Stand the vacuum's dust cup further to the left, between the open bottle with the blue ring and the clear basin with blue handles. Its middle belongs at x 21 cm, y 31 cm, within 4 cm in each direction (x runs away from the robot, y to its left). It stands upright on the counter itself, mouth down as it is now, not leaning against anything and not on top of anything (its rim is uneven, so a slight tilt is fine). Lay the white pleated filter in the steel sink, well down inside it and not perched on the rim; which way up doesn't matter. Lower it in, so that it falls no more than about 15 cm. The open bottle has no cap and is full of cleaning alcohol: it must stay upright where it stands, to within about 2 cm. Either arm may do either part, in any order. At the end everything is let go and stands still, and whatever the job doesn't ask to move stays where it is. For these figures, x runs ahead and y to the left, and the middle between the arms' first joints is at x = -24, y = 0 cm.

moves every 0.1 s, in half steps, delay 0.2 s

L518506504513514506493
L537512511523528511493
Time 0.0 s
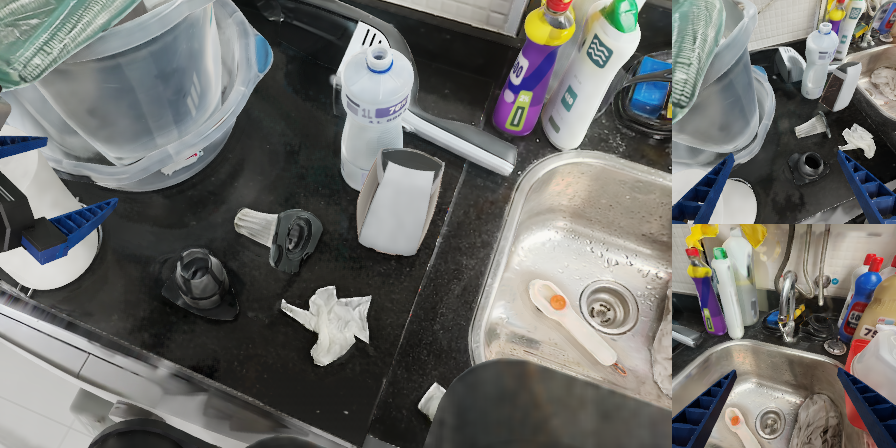C562 R629663315506528596600496495101e591688216 L441632330553556564576501436101e401633237

L570524519540552520480e502530518
L591530527558572527484e501536535
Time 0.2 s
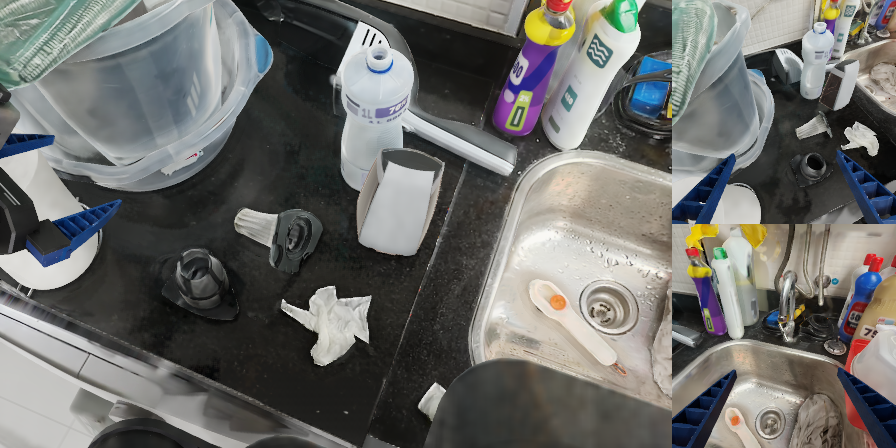C562 R629663315506528596600496495101e591688216 L443633331556554563572507431097e401634238

L601538525559578527475
L606536526559578527483
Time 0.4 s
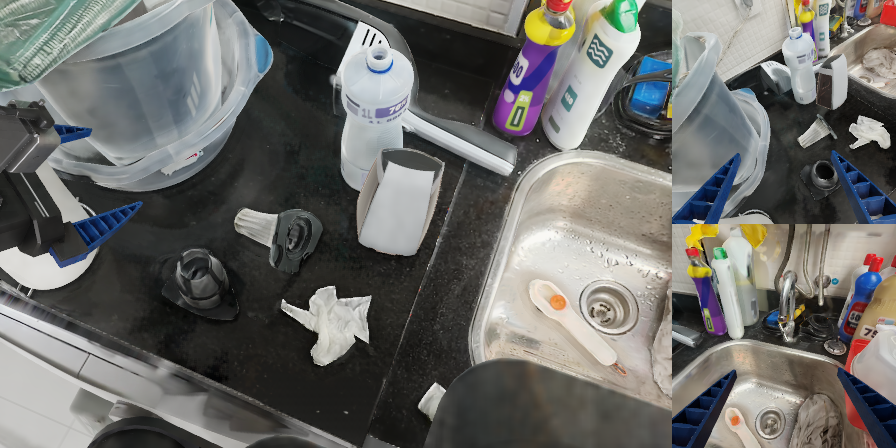C562 R629663315506528596600496495101e591688216 L451635333564549559553527420084e401638241

L606534526560578529475
L604532527560578529483e503494598
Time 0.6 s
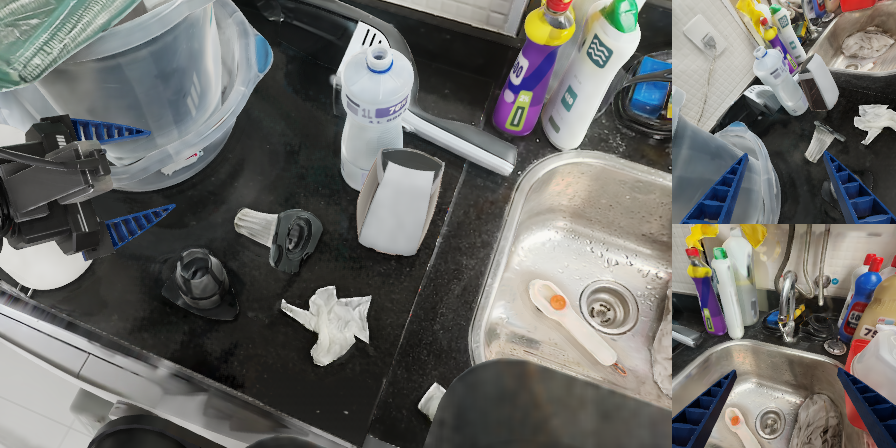C562 R629663315506528596600496495101e591688216 L461639335575544549525550417069e401642247

L597536525558578534482e503466604
L590540523554576537491
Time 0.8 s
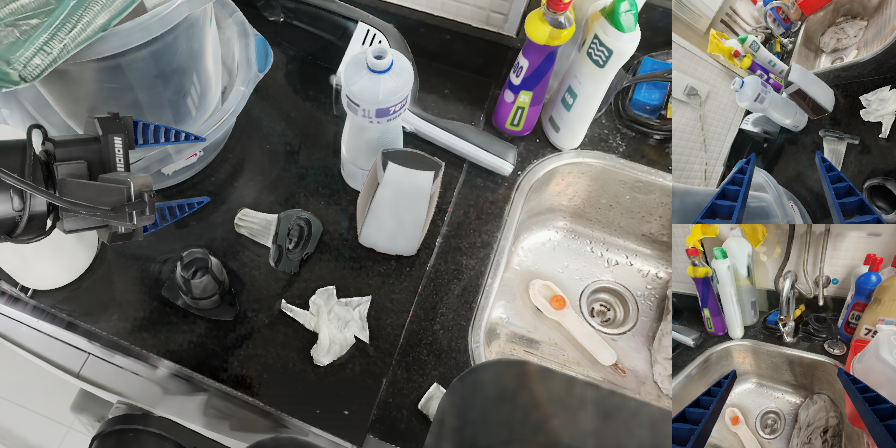C562 R629663315506528596600496495101e591688216 L472643338582543537496570428054e402644257

L575540515547574546495
L561542511543570553500
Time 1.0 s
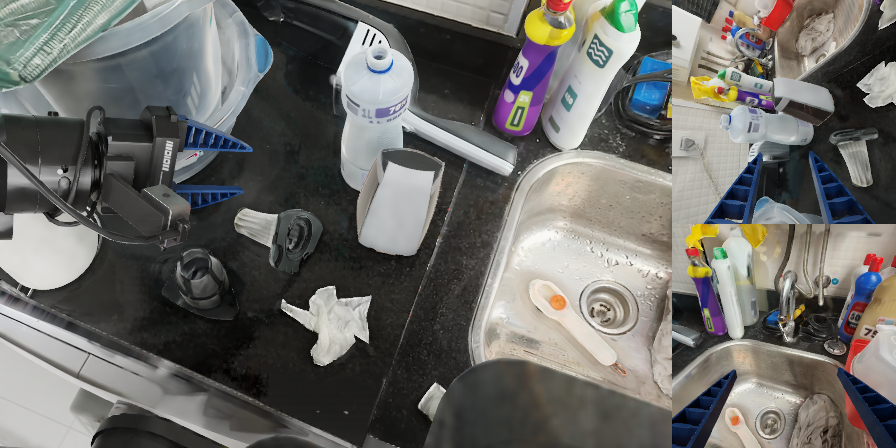C562 R629663315506528596600496495101e591688216 L481647341585547523468581450043e402640268

L540540508539564561500e533360588
L525540504535560566500e549378583
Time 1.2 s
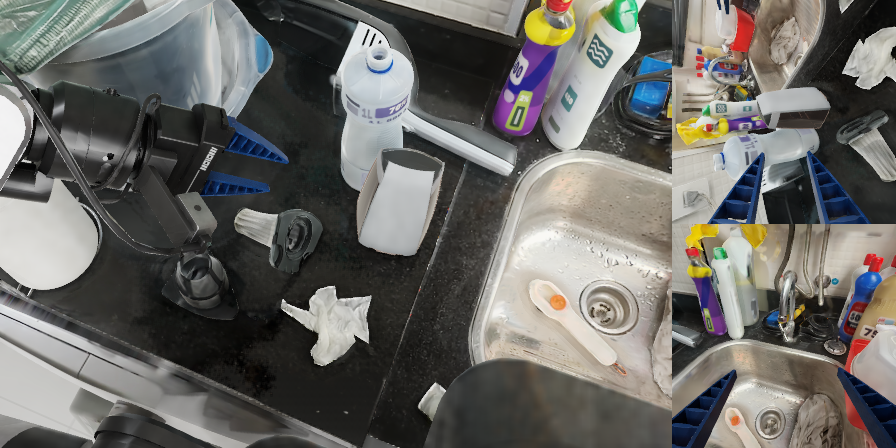C562 R629663315506528596600496495101e591688216 L489651342580559510444579475041e404632279

L507538502530550570500
L501538497530552578500e581478598
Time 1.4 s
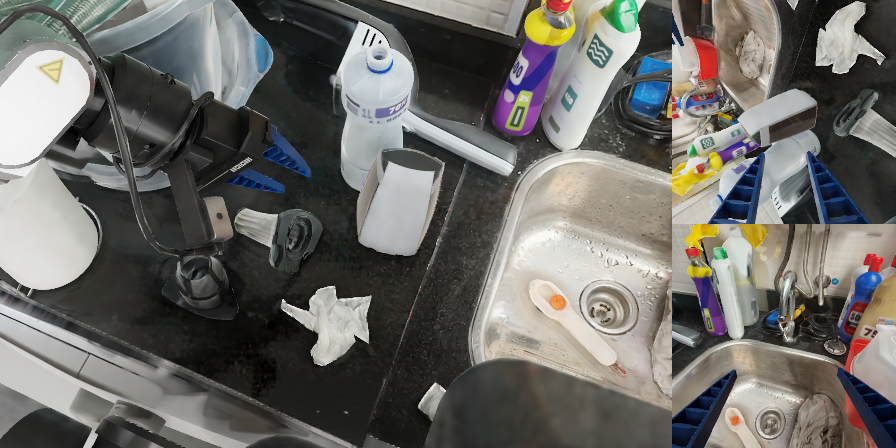C562 R629663315506528596600496495101e591688216 L492656342567574502426567500041e408621288

L505530496530552578500e587446583
L504526499532550576500e588412563
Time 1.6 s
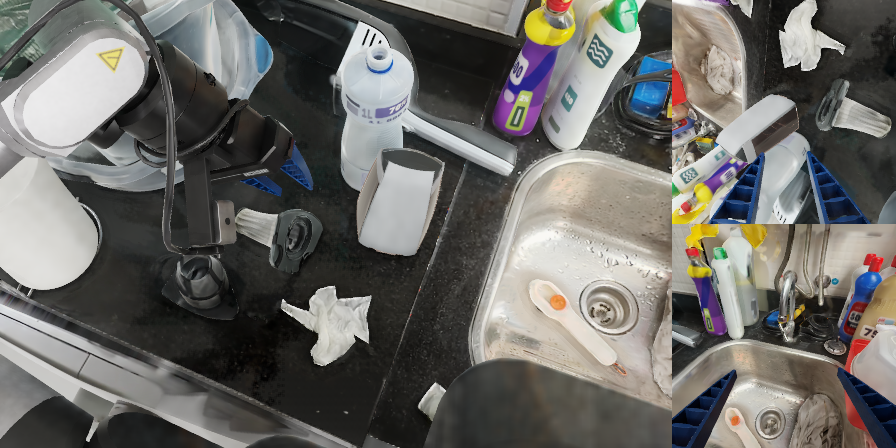C562 R629663315506528596600496495101e591688216 L492661342549587499414548517041e413615295

L496520501525538561500e571414537
L494512502520528546500e556430523
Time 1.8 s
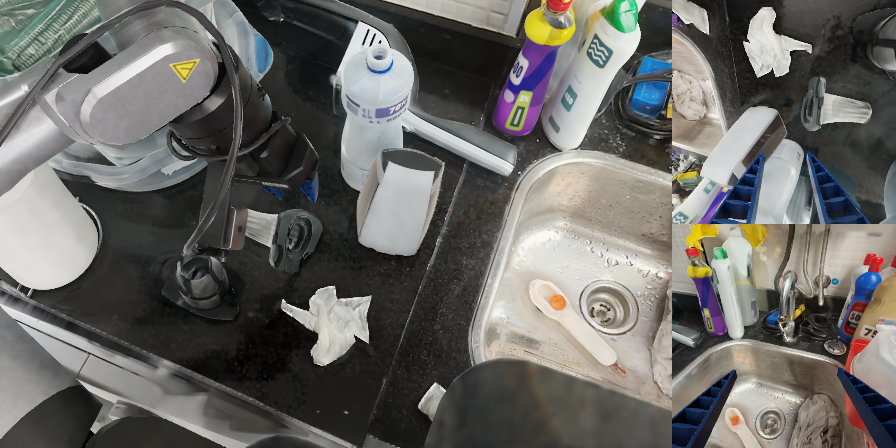C562 R629663315506528596600496495101e591688216 L493664341529596501410527533041e420612302

L497502503509514522500
L498498501504504505500
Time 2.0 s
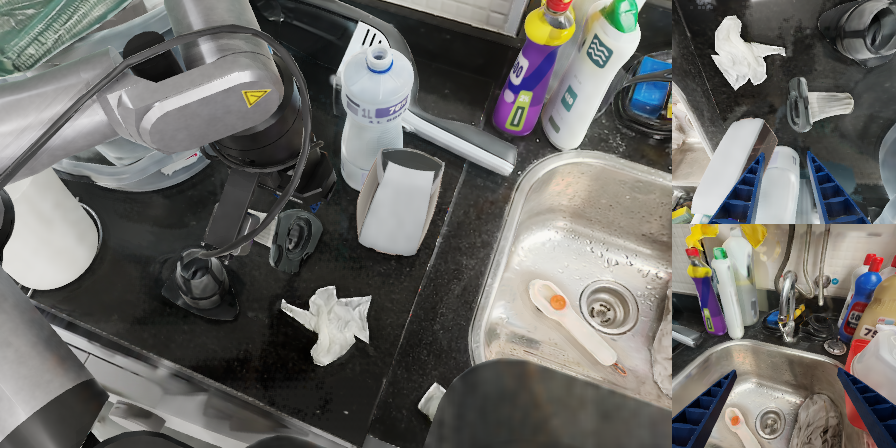C562 R629663315506528596600496495101e591688216 L492666341511599506411507545041e426605306

hold
hold
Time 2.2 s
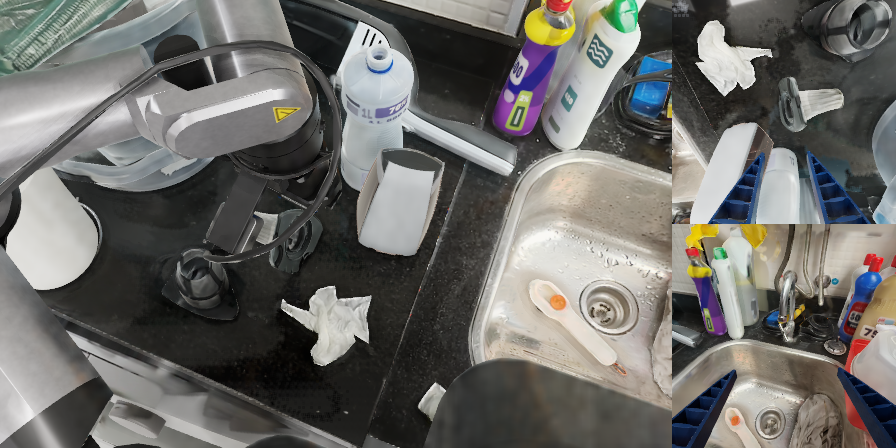C562 R629663315506528596600496495101e591688216 L492666341505600508413500549041e429601307

hold
hold
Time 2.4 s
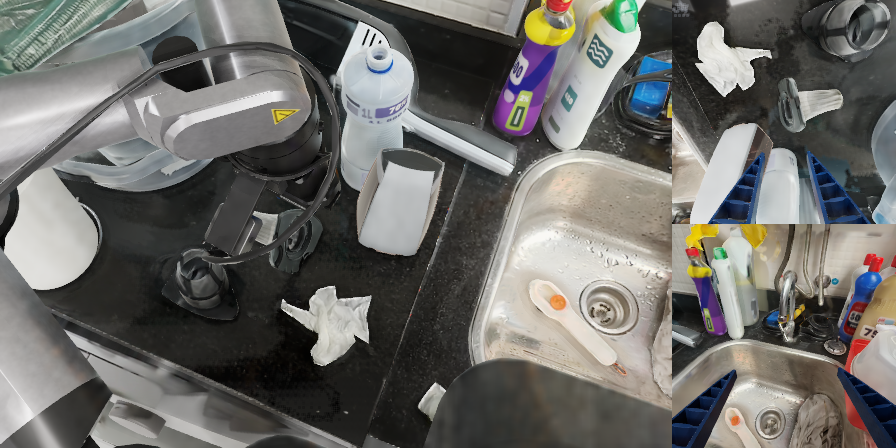C562 R629663315506528596600496495101e591688216 L492666341505600508413500549041e429601306

L488506502499498485500
L473510501501496470500
L449524500499492452500
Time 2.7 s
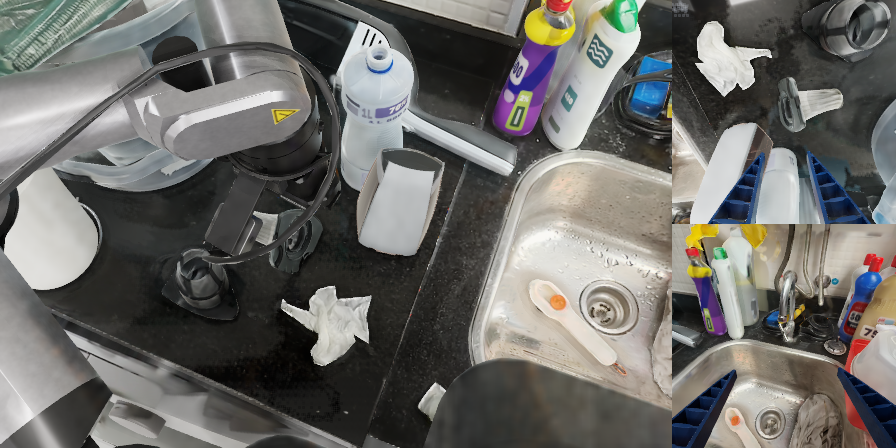C562 R629663315506528596600496495101e591688216 L492666341507599509413502549041e427601305

L441534501499492439500
L463554504498490463500
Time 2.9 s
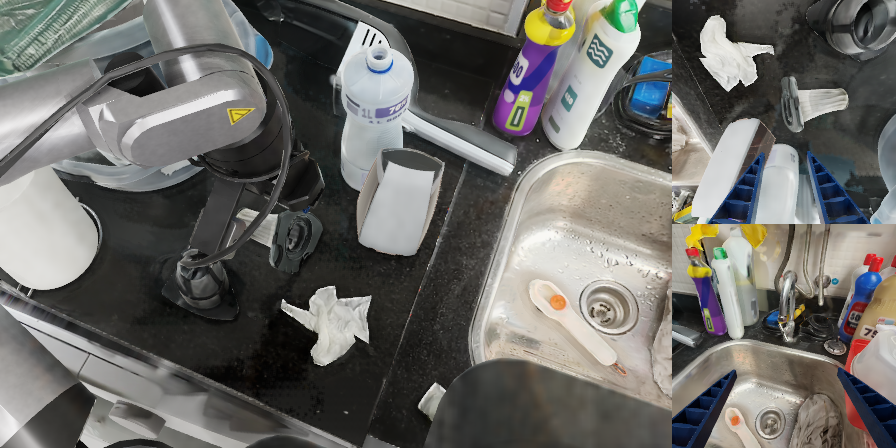C562 R629663315506528596600496495101e591688216 L490667341521597509414514549041e420601297

L497572503497492491500
L522556497
